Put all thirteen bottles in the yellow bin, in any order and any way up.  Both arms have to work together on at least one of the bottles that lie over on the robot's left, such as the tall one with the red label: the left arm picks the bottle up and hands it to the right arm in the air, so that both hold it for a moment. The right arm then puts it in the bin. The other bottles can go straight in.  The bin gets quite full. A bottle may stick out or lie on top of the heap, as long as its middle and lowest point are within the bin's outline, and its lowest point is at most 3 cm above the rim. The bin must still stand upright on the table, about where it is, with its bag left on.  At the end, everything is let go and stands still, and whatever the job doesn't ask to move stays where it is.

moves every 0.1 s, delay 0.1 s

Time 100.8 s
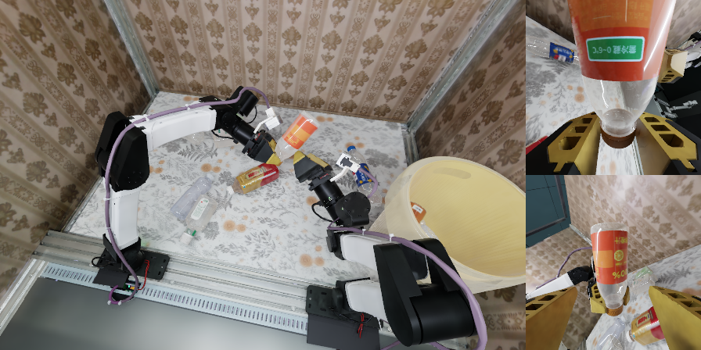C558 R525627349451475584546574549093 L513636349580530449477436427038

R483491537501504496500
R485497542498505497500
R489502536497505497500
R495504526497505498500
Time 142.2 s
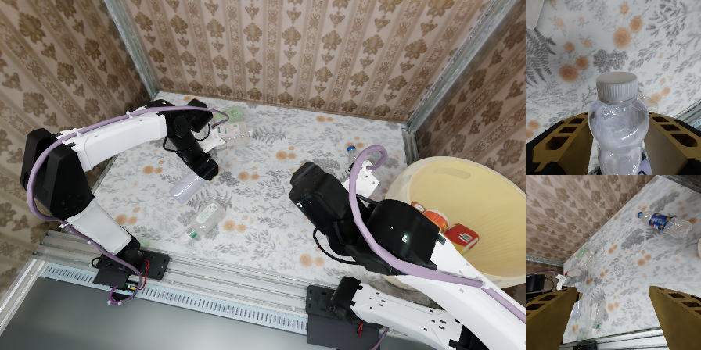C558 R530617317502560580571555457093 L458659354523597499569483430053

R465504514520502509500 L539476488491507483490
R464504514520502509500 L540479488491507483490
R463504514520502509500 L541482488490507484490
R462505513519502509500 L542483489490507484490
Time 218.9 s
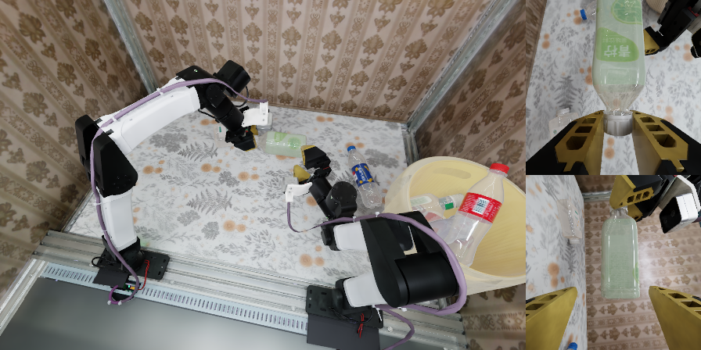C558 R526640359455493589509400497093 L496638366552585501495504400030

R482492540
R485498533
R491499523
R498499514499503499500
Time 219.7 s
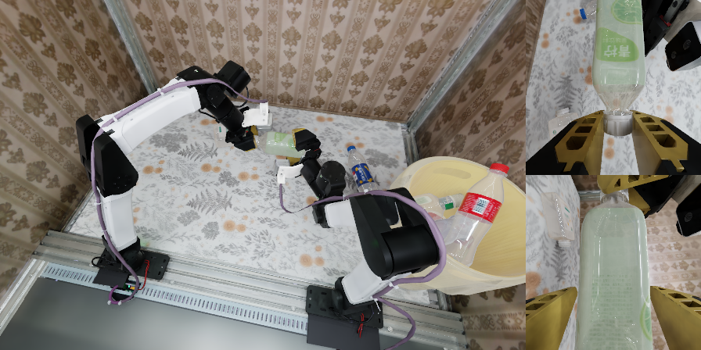C558 R521638370454493588508400496093 L496638366552585501495504400030

R499496507499502500460
R500497506499501500460
R500499504499501500460
R500498502500501500460
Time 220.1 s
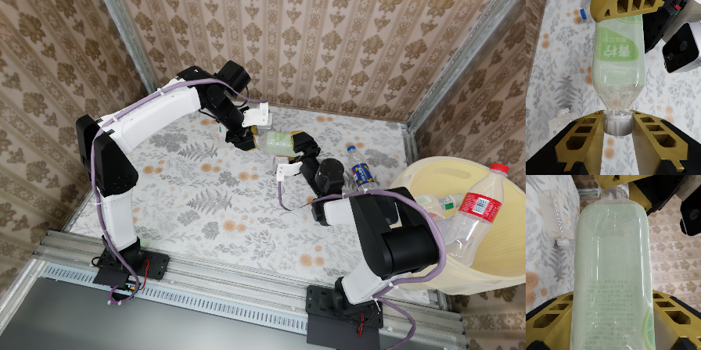C558 R520638372455493589508400497053 L496638366552585501495504400030

R500499501500500500460
R501499501500500500460
R501499500500500500460
hold
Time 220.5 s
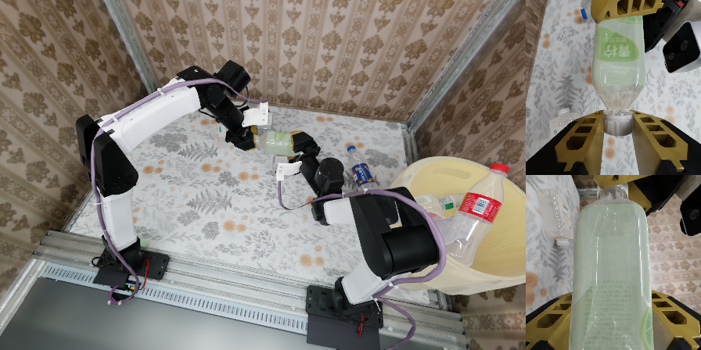C558 R520638372455493589508400497051 L496638366552585501495504400030

hold
L500501499500501500524
L500500498500501500524
L500500498500501500521
R500497500
R500496499
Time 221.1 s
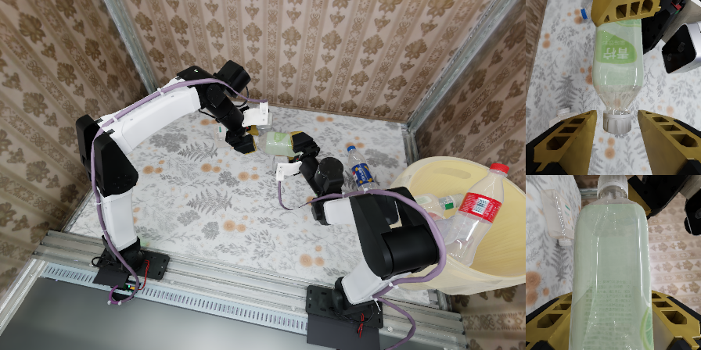C558 R520638372455495589508400498051 L496638366552585501495504400053

R500496499
R500496499 L492488499
R500496499 L484475499
R500496499 L477463498
R500496499 L479462498
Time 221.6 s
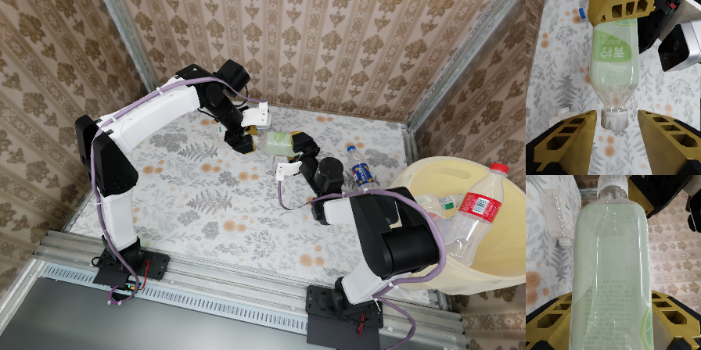C558 R520638372455495589508400498051 L495636366552586501494504400053

R507495486500501501490 L476464497
R515494474499502502490 L476467493
R516496471499502502490 L480471493
R522495471493506504490 L482479495497500500540
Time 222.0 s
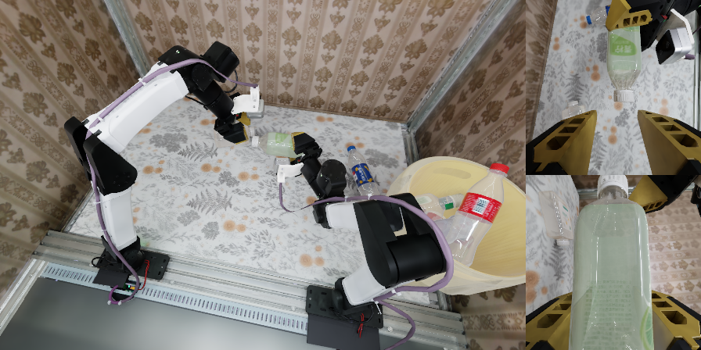C558 R522635368455492589508400496051 L490626367552585503494507400053

R525496473487509506490 L484489496496500501540
R527497473484510506490 L485493498496500501522
R531499474481512507490 L484500506496498501500
R532510477476514508490 L482509513496497502500
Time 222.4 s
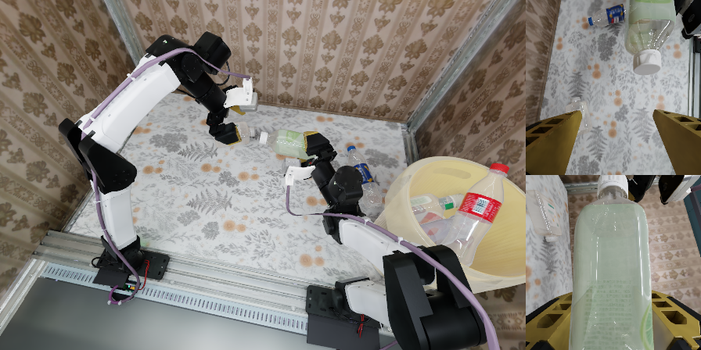C558 R528623359462489592513401494051 L486622367552585502495506400093

R529519481474513507490 L482513516496497502500
R530515481474514508490 L482517518496497503500
R532507481475515508490 L482520518496497503500
R530504482477514508490 L484520516496497503500
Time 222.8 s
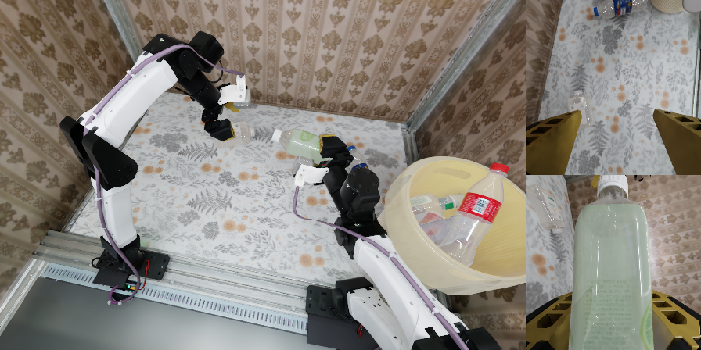C558 R537620352473501596520402506051 L481625373550586503499505400093

R530501479478515508490 L483523518496497503500
R530504477476515509490 L484523521497497503500
R528507478477514508490 L485522521498497503500
R529503475478515509490 L485523522498497503500
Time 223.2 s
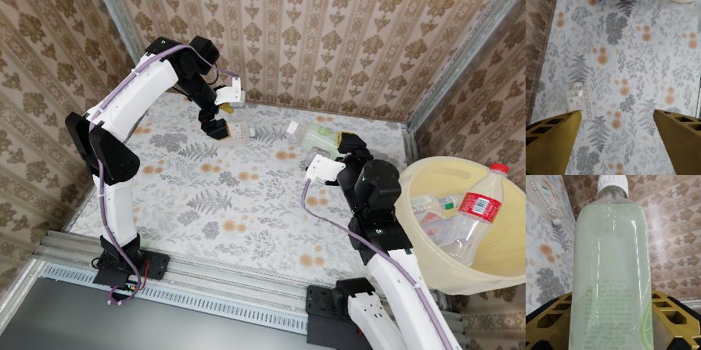C558 R545612346486513598529406516051 L476631378547588502502501400093

R530502473478515509490 L484523523499496503500
R527503474480514508490 L484522522499496503500
R528500471480515509490 L482524524499496503500
R527500469480515509490 L481525525499496503500
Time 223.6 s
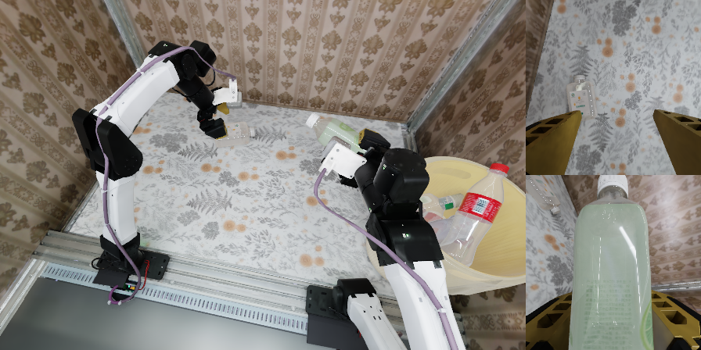C558 R554606340499526597538411524051 L473637384546589502506499400093

R525501472481514508490 L483524522499496503500
R525502472481514509490 L482525523499496504500
R526506470479515510490 L481526524500496504500
R523510475480513509490 L482523522500496504500
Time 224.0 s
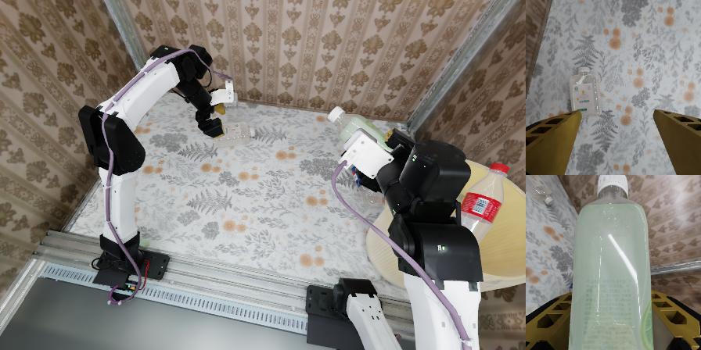C558 R562598331511535593548416525051 L469644390544590502509498400093

R522510473480513510490 L479524526501495505500
R522511470479514511490 L477527528500495505500
R518510474482511510490 L480524525500495505500
R518512473482511511490 L478523528501495505500
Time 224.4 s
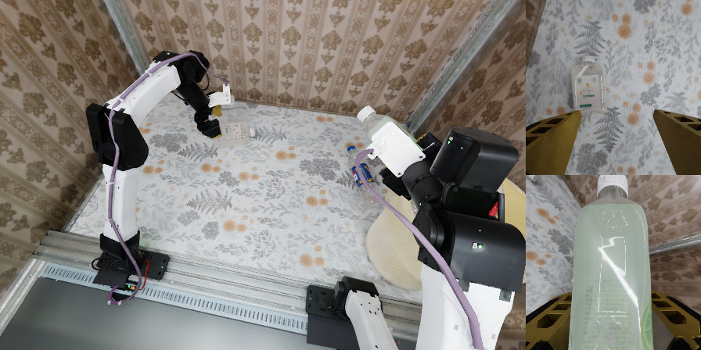C558 R573594323526547584557422526051 L464652396542591502513496401093

R519517470481511512490 L478519530503494504500
R515516474483509511490 L481513528504495503500
R514518474484508510490 L479516528504495504500
R515521472483508511490 L479518529503495504500
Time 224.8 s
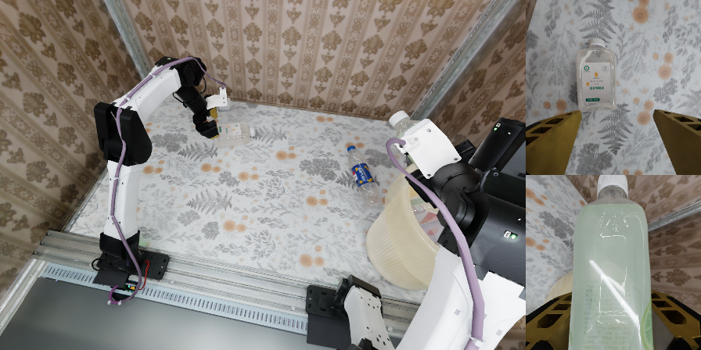C558 R582593315537558573567429523051 L459659403540592503518495402093

R514519474485508510490 L481516526503496504500
R516520475485508510490 L485510519503497503500
R516524475484507511490 L489503511503498503500
R514522477485507510490 L493498508503499502500
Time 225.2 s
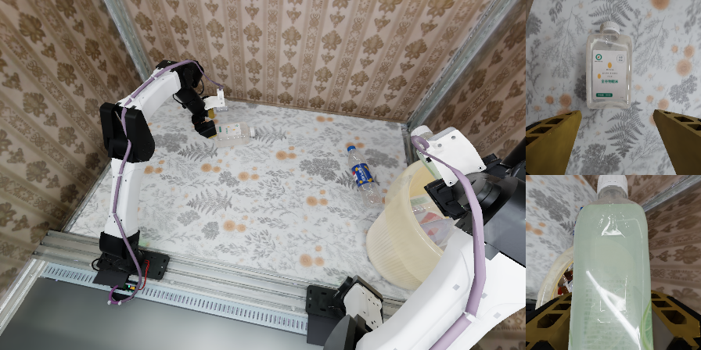C558 R591595306544568559573435520051 L456664408538592504522496402093

R514527478483506511490 L493498507502499502500
R514531478481506511490 L493498506502499502500
R512528480483505510490 L493498506502499502500
R509535483480504510490 L493499504
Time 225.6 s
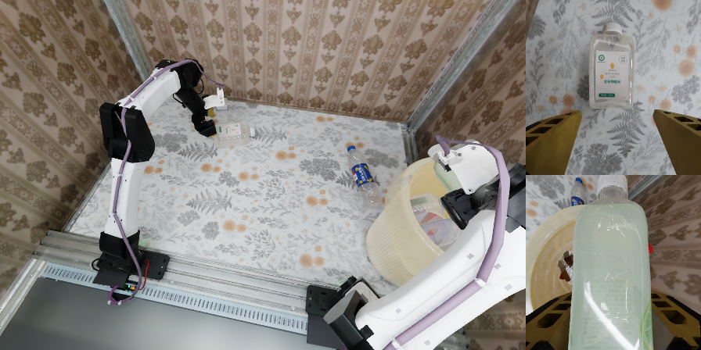C558 R598600300545578544579443520051 L456664409538592506522497402093

R507541486476503510490 L494500503
R505550488472502510490 L496500502
R501558490468501512490
R498556490475501510490
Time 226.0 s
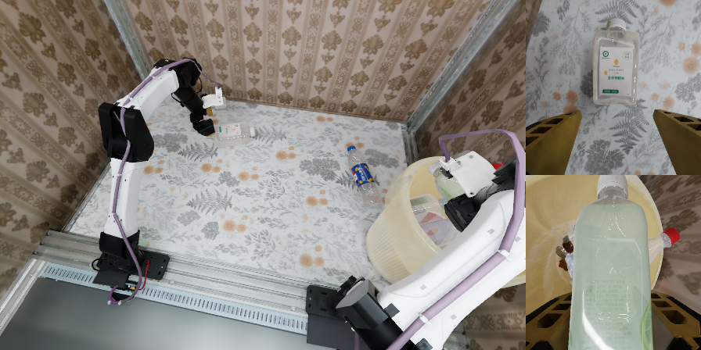C558 R603609299542587527583451528051 L454664410537593507522499403093

R497549489483503508490
R496535488490503505490 L501502499
R497522493496502502490
R496513495498501501518
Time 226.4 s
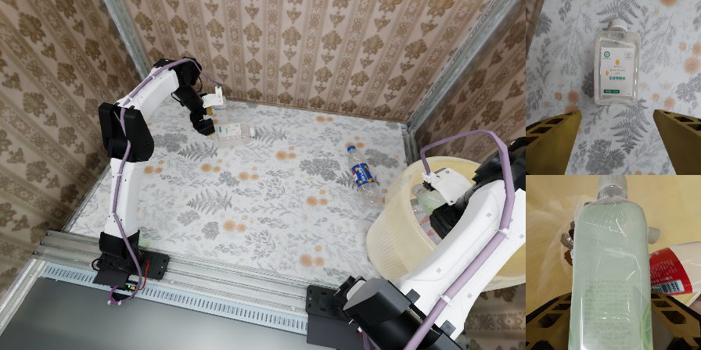C558 R603622297536592511586462535051 L454664410536593508522499403093

R495512496497501502518
R495511496497501503515
R495511496497501504500
R495511495497501504500
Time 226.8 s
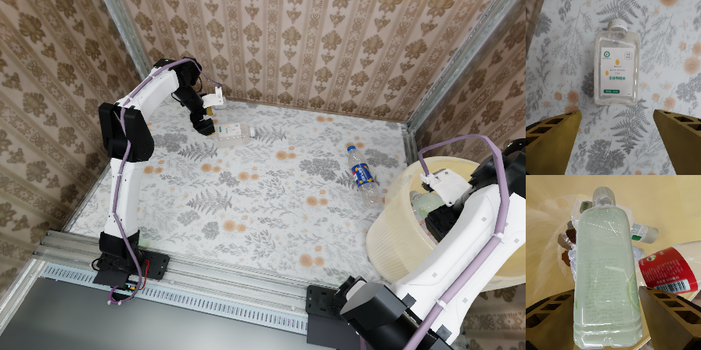C558 R604622297538592512585460534067 L454664410536593508522499403093

R494512495496501504500
R491496495500502503500
R488481496502503502500
R486472496504503502500
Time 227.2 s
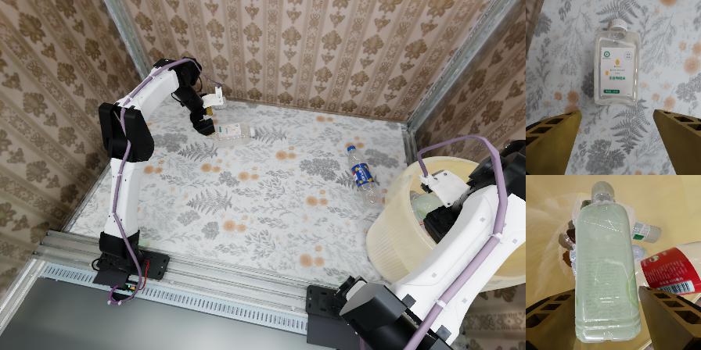C558 R603623297538592512586460533067 L454664410536593508522499403093

R487467499508505501500
R489475499509506502500
R489482501509506503500
R491489501507504504500
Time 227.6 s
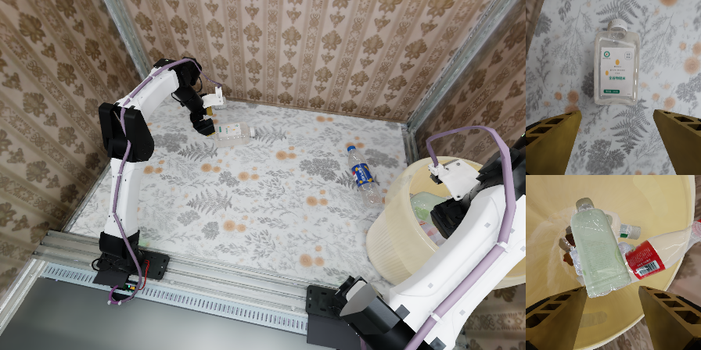C558 R602613297543589517585454525067 L454664410536593508522499403093

R491489501507503504500
R491489501508503503500
R491487501508502502500
R491487501508503502500
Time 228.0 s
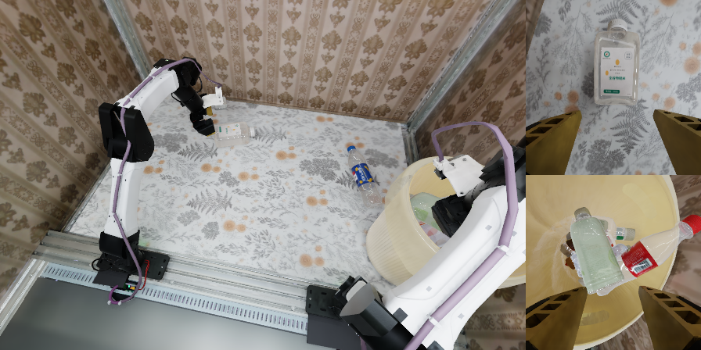C558 R601611298543588520586453519067 L454664410536593508522499403093

R491485500508503501500
R491485499509503501500
R491487499508502501500
R492489499506501502500
